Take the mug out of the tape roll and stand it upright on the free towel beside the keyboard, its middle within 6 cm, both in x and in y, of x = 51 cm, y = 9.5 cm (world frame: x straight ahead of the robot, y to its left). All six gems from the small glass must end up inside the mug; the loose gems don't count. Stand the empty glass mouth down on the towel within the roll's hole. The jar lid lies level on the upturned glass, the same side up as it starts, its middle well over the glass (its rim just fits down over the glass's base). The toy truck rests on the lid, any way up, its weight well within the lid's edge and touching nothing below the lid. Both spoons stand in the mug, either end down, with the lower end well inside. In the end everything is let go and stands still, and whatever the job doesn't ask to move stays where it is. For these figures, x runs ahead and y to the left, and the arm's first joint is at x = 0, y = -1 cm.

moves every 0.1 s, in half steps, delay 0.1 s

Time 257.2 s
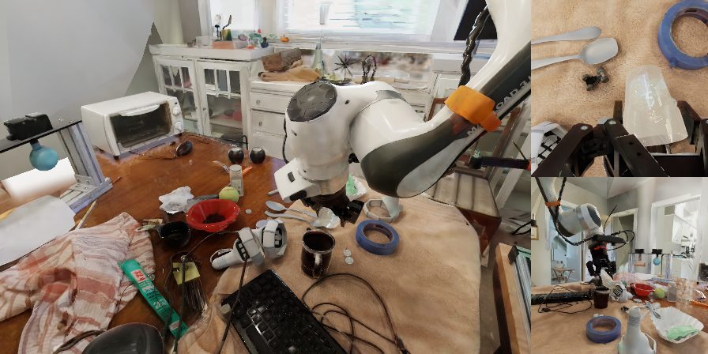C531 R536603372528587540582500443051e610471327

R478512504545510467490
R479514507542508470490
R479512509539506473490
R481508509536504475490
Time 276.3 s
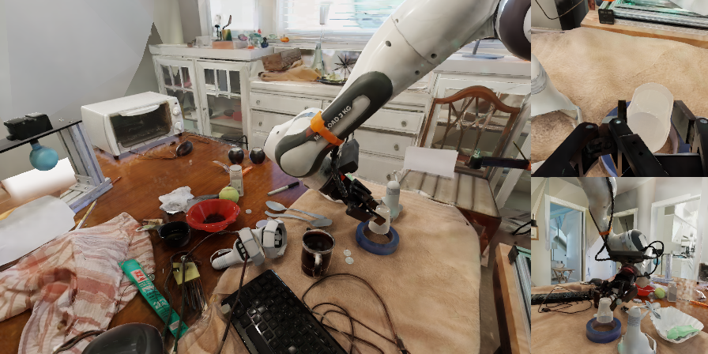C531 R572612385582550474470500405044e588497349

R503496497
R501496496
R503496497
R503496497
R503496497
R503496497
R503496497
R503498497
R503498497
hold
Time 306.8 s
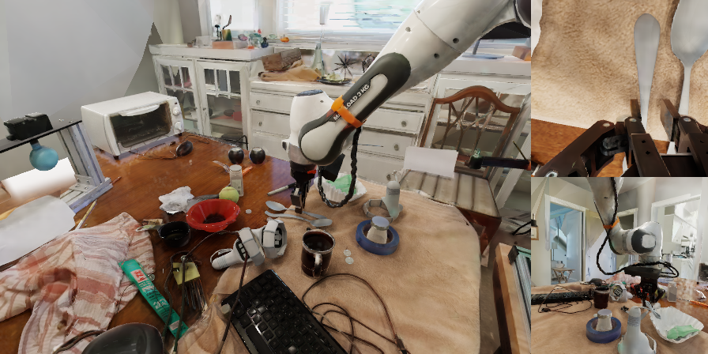C531 R523629415500600500460500408022e599492357

R492516512
R492512512
R492510512501502498478
R492512512501502498478
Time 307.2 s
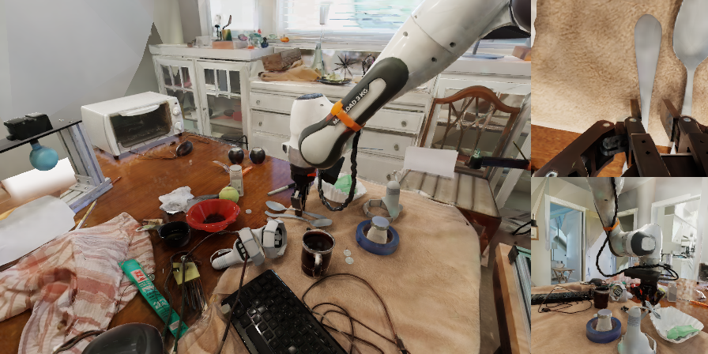C531 R523630415500600500460500408021e598493357

R493510509501502498481
R495508505501500498491
R498510501501500498491
R500508500501500498491
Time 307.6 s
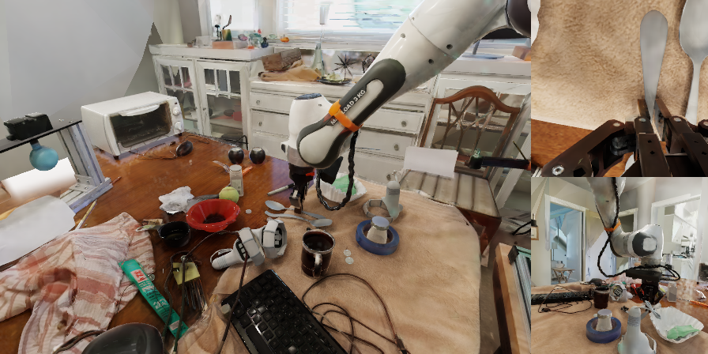C531 R522631417500600500460500408009e597494358

R501508498
R502508499
R502508499
R502508499
R502508499
R502508499
R502508499
R502508499
R502508499
R502508499
R502508499
R502508499
R502488499
R502468499
R509426484506490485491
R515384467512478472491
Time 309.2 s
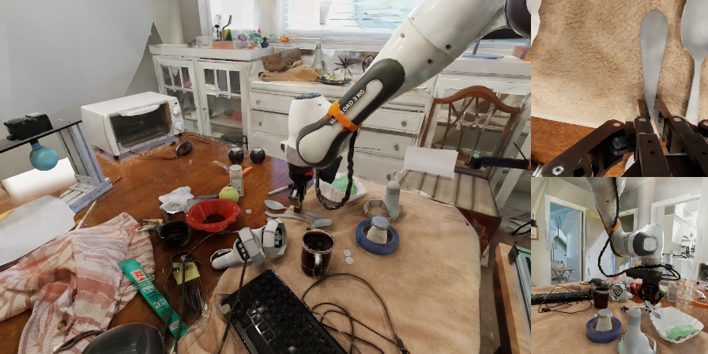C531 R522630417499600500460500408009e597494358

R529346433517462453491
R539320403522454442491
R552318381521450431491
R560324373520448427491
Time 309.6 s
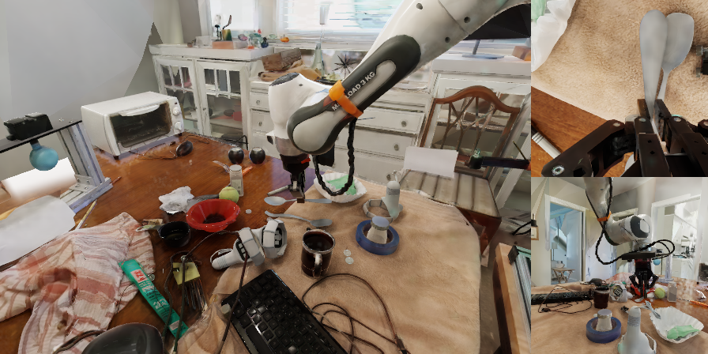C531 R523613408522597509482514403009e597487348

R565342377517448424491
R566356381513450423491
R563376387504452418491
R557388391498454416491
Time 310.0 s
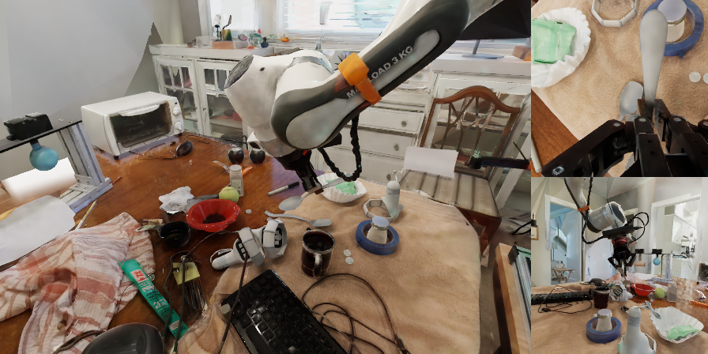C531 R530593390550583525511522403009e597481335

R545420411495460422491
R532452428494466426491
R519490460495476445491
R510514486497484460491
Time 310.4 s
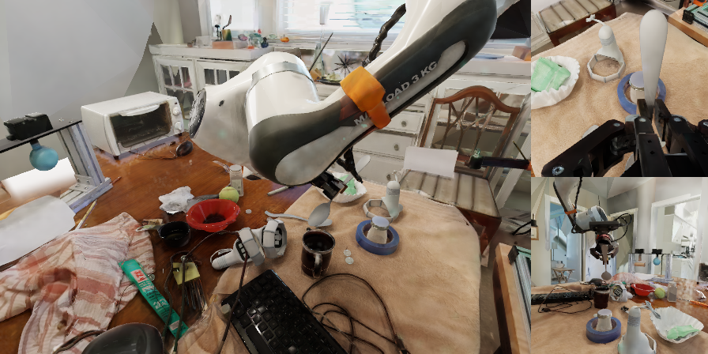C531 R539580371574555538541509409009e591484326

R503512503496492476491
R501498511497496487491
R499482510498498493491
R500474508
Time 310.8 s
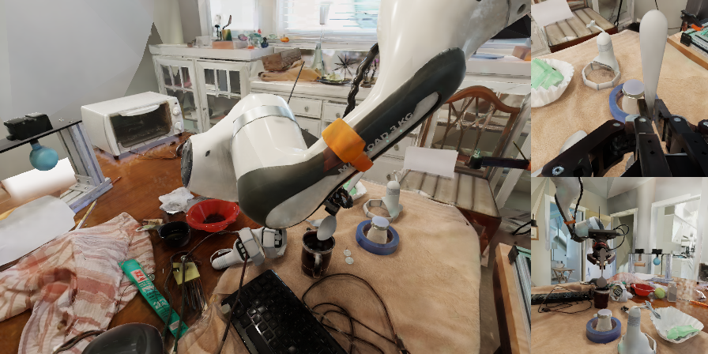C531 R540585369579546541545502411009e585490325

R502474509
R504478507
R505482505
R505488504
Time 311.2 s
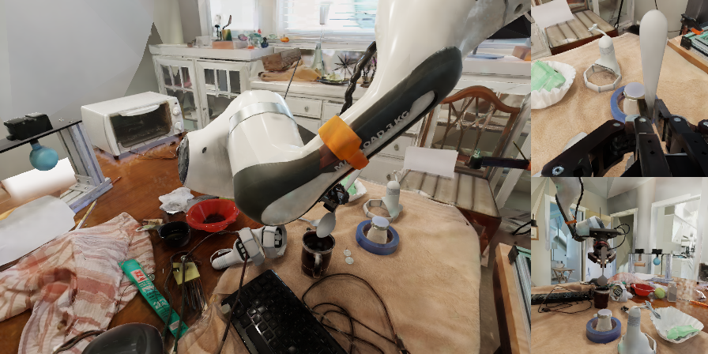C531 R539583370579545541546502411009e585491325

R504492499
R503494497
R503496497
R504498499
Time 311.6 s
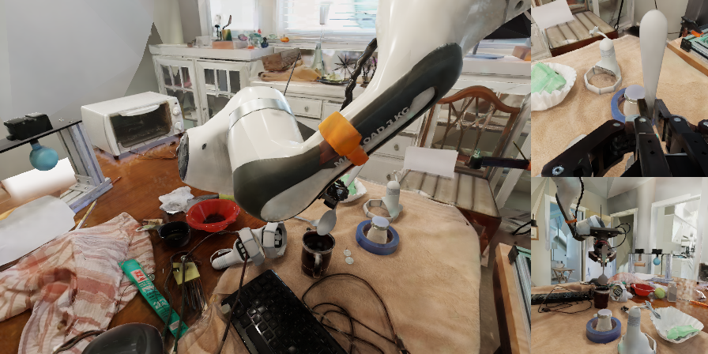C531 R539582370579545541546501411009e585490326

R504500499
R506502500
R506502500
R504502501
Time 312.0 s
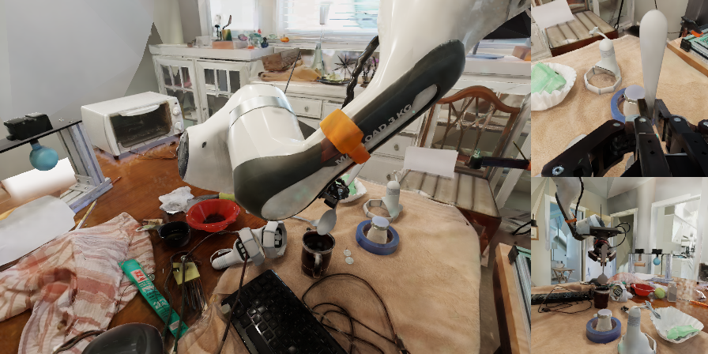C531 R539581370579545541546501411009e585490326

hold
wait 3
R494524498
R491544495499500504491
R485574494
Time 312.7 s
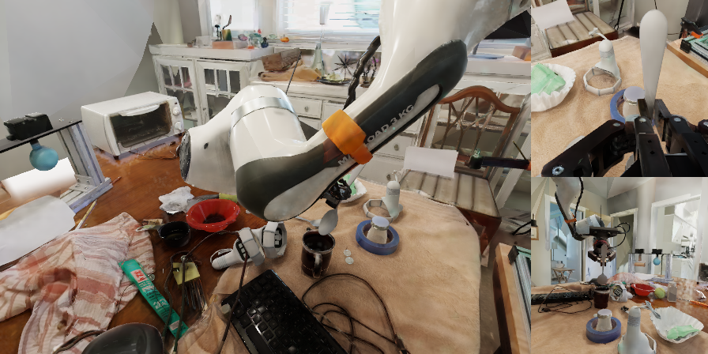C531 R540582370579545542546501411009e585490326

R480596490502502499491
R478604488503504497491
R477604487505504495491
R474586491505504497491
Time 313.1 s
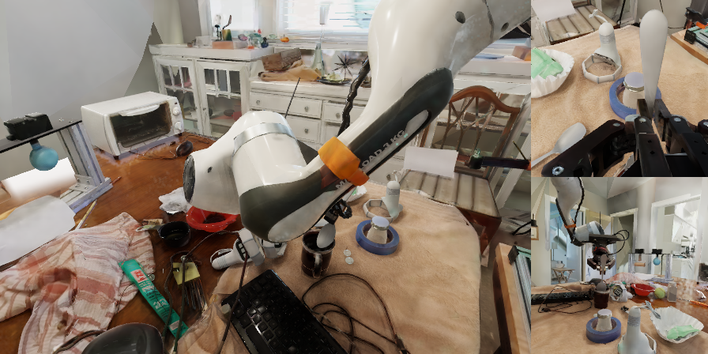C531 R539592369579545542548500412009e582493326

R471568492505504497491
R472544494504504499491
R476526496506504502491
R478516496506504502491
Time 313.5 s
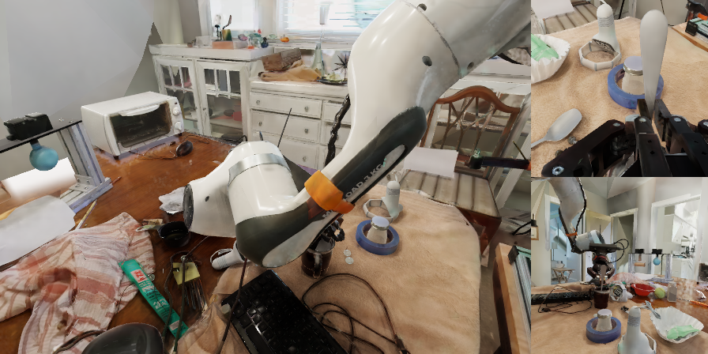C531 R538601369580543542548499412009e578499327

R481512495506504502491
R483512495506504502491
R485512494506504500491
R489512495
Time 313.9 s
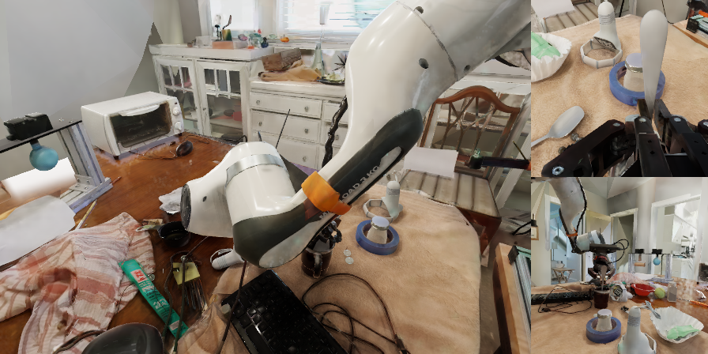C531 R537601369579544542547500412009e578500327

R493508496
hold
hold
R502494501
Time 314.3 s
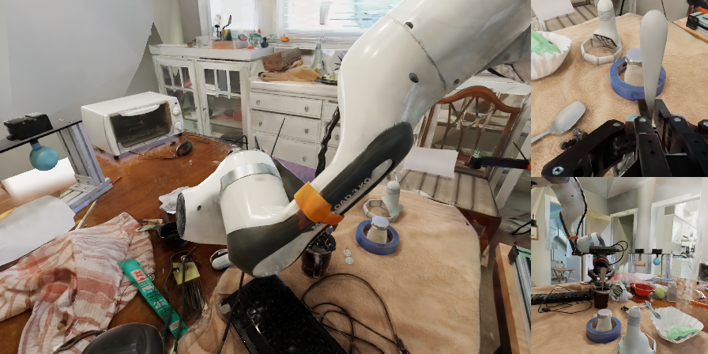C531 R535603368580543543547502412009e576503326

R504494499
R505496497
R505498497
R505498497
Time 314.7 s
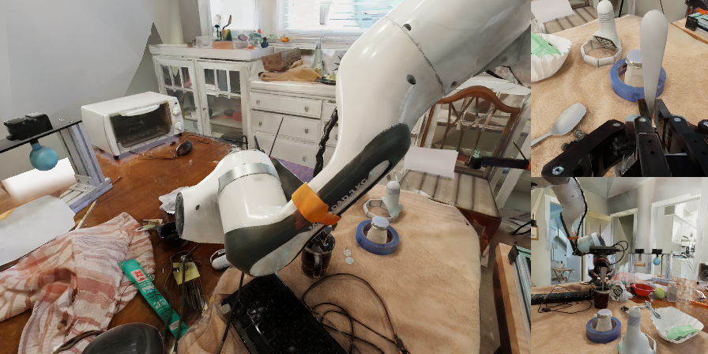C531 R535603368580542542546502411009e575504326

R502498499
R502496499
R504496499
R504496501
R504496501
R504496501
R504498499
R504498499
hold
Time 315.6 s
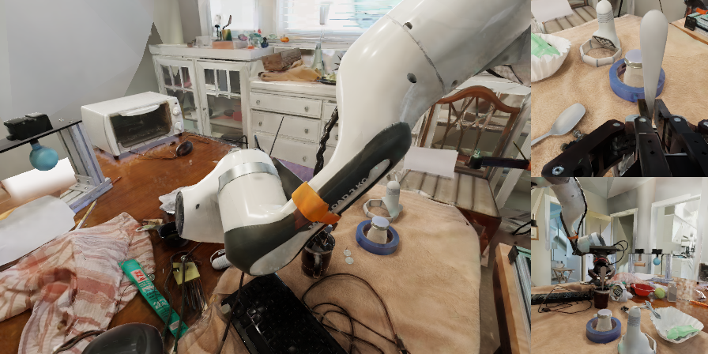C531 R535603368580542542546502411009e575504326

hold
R500502500498498501521
R498502499498498501521
R498502501498498501521
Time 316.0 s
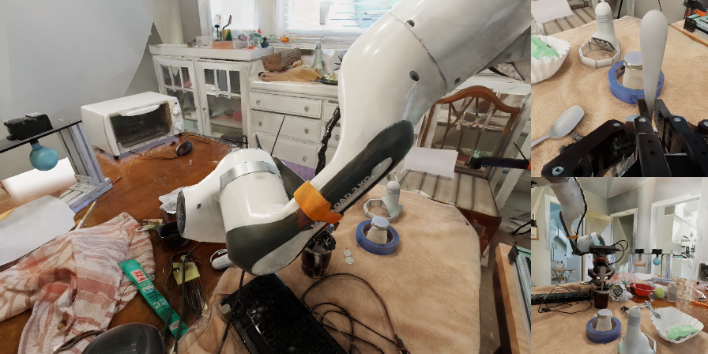C531 R536602368580542542546502411010e576503326

R496504501498498501518
R496506501499500502509
R496506501
R498504501
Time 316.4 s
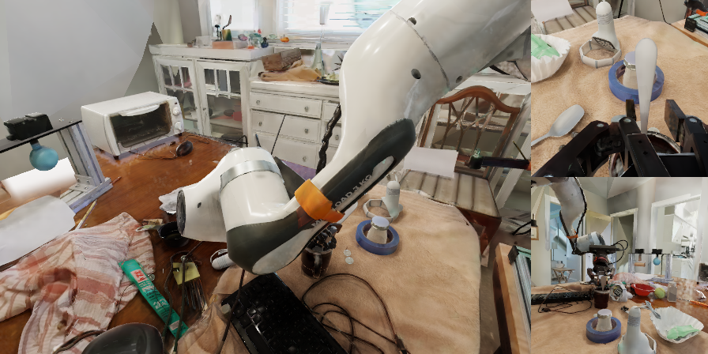C531 R536602368580543542546501411030e576503326

R498504501
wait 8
R485496494
R471488486
R451478480500502508500
R437470474502504515500
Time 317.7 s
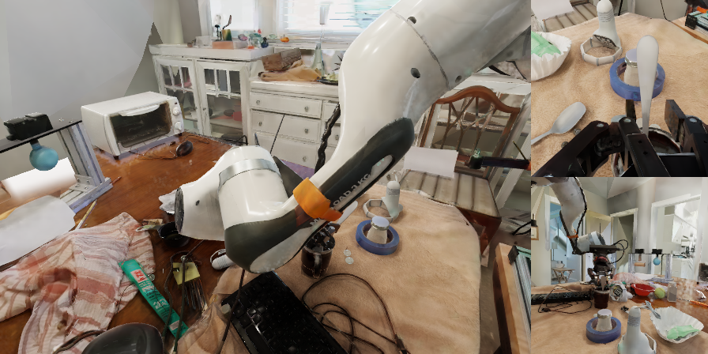C531 R534602368579544542546502411030e576503326

R439474496505512535500
R445482520506520552500
R460496553507530566500
R480502580504536574500
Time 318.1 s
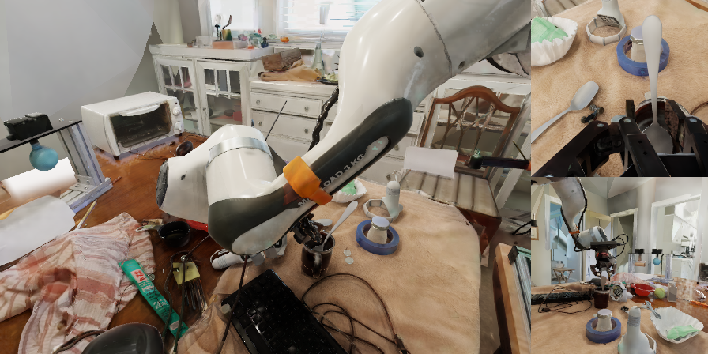C531 R524601368572558539540511409030e578501327

R502510596501542577492
R516516598498546576492
R526526594494548575494
R529532589492550573500
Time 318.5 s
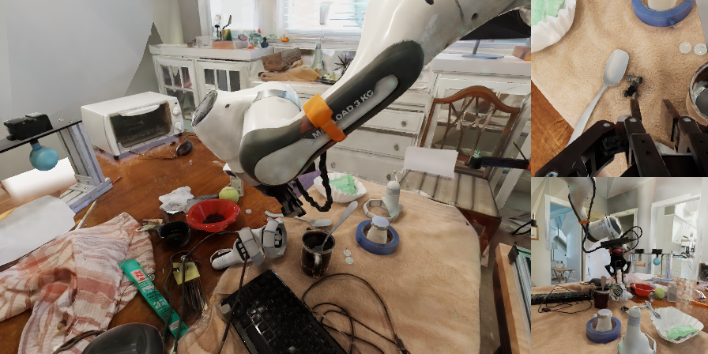C531 R518604385549583525513522403022e587491336

R531544581489550570500
R531552577486552567500
R527560559482548557500
R523564546482542549500
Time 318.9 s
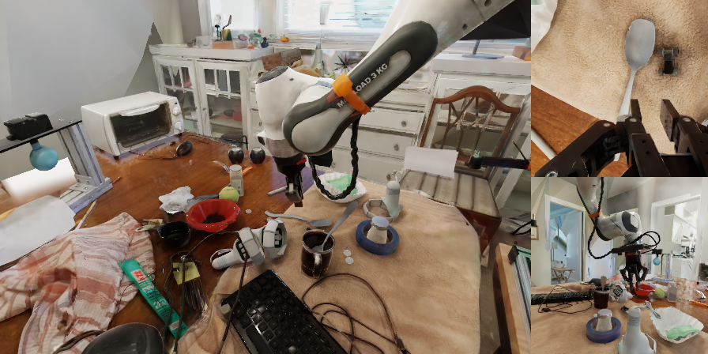C531 R520611402519598510478514403022e598485344

R514556516485526533500
R504550495490512522500
R495532480493502510500
R490520476495496505500
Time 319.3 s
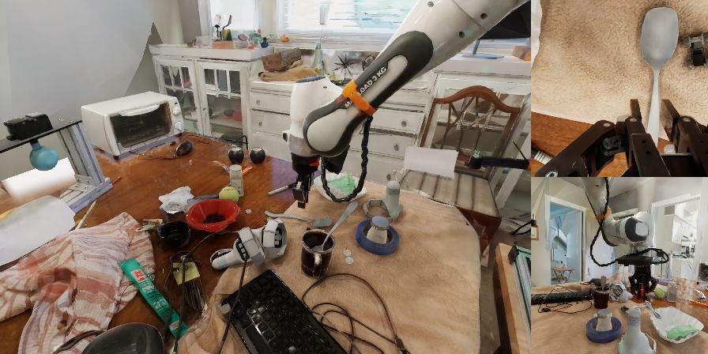C531 R524618409503600502460503409022e602485350

R491510479496494501500
R492506483498494501500
R495504486498494501500
R497504487498494501500
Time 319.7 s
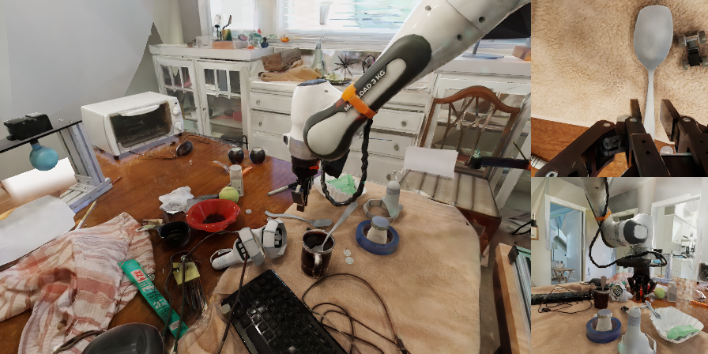C531 R523620408501600501459501409022e601485351

R499506487498494499500
R500504492
R501504496
hold
